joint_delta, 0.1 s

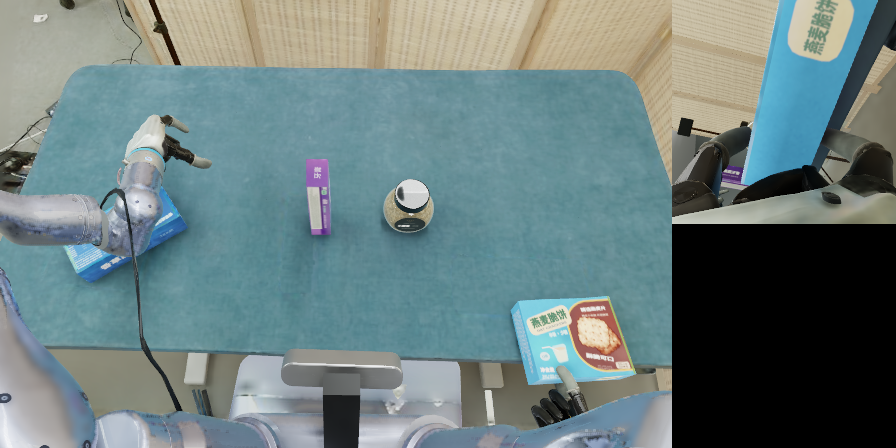R joints -47 -91 46 -107 21 19 -6, 156 -368 27, 100 9 -1, 2 -25 -97, 51, tips 4 94 118, -9 137 136, -17 81 89, -32 82 77, -48 76 69. L joints -51 -77 -21 -84 1 55 14, 533 302 130, 46 -68 -57, 80 60 -6, 89, tips 15 75 133, 26 155 141, 39 79 103, 47 79 80, 66 76 77. Camera 7 -4 849, 46 3 -89, 4 -100 -1

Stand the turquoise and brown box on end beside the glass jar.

R501500501498500503501449t500500500 L500500500500500500500506t500500500i500500500
